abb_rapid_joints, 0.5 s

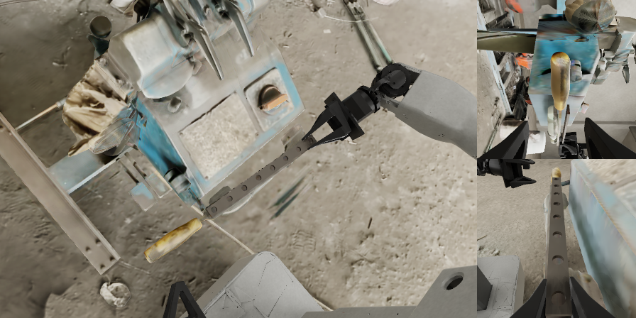R joints 17 -40 8 89 -18 18 72, 363 -245 786, 9 94 -33, 100 -9 0, 19. L joints -36 9 -4 -95 81 24 36, 323 135 759, 84 -54 0, 1 1 100, 49. Camera 402 275 1535, 3 -44 -90, -65 -69 32
T_ROB_R: MoveAbsJ [16.7,-39.6,7.6,88.7,-17.6,18.0,71.8], vmax, fine, tool0;
T_ROB_R: g_MoveTo 19.1;
T_ROB_L: MoveAbsJ [-36.5,9.3,-3.7,-95.0,80.6,24.1,35.6], vmax, fine, tool0;
T_ROB_L: g_MoveTo 48.6;

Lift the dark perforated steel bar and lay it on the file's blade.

T_ROB_R: MoveAbsJ [16.5,-39.7,7.9,88.8,-16.5,17.4,71.9], vmax, fine, tool0;
T_ROB_R: g_MoveTo 30.8;
T_ROB_L: g_MoveTo 49.7;
